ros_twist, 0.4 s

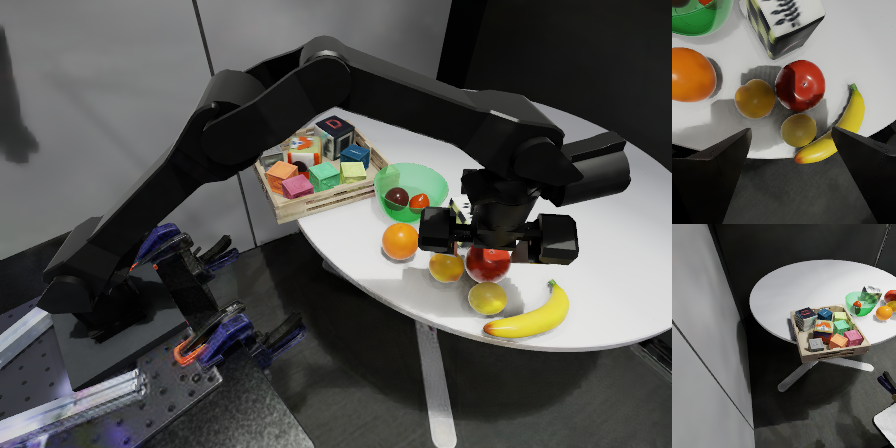R 455 -288 119, 36 5 -93, 53 -83 16, 76. Camera 73 -383 501, 47 53 -70, 75 -66 0

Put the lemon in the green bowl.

twist: {linear: {x: -0.033, y: -0.054, z: 0.002}, angular: {x: -0.07, y: -0.05, z: 0.08}}
gripper: {position: 0.076}
